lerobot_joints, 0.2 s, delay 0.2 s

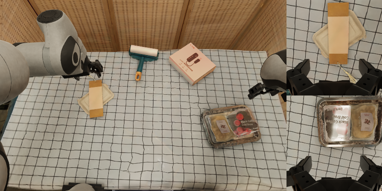R joints 15 -9 -40 -140 -8 132 104, 428 -445 213, 0 -1 -100, -22 98 -1, 85. L joints -7 2 9 -137 -4 139 129, 497 263 169, 1 -4 -100, -18 98 -4, 85. Camera 117 2 839, 41 2 -91, 5 -100 0
{"right_j1.pos": 15.2, "right_j2.pos": -8.9, "right_j3.pos": -39.5, "right_j4.pos": -139.5, "right_j5.pos": -7.9, "right_j6.pos": 132.5, "right_j7.pos": 104.0, "right_grip.pos": 100, "left_j1.pos": -6.8, "left_j2.pos": 2.0, "left_j3.pos": 9.1, "left_j4.pos": -136.8, "left_j5.pos": -3.5, "left_j6.pos": 139.0, "left_j7.pos": 129.2, "left_grip.pos": 100}

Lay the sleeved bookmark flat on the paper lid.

{"right_j1.pos": 15.2, "right_j2.pos": -8.9, "right_j3.pos": -39.5, "right_j4.pos": -139.5, "right_j5.pos": -7.9, "right_j6.pos": 132.5, "right_j7.pos": 104.0, "right_grip.pos": 100, "left_j1.pos": -7.6, "left_j2.pos": 0.7, "left_j3.pos": 10.2, "left_j4.pos": -137.1, "left_j5.pos": -0.1, "left_j6.pos": 137.5, "left_j7.pos": 126.5, "left_grip.pos": 100}
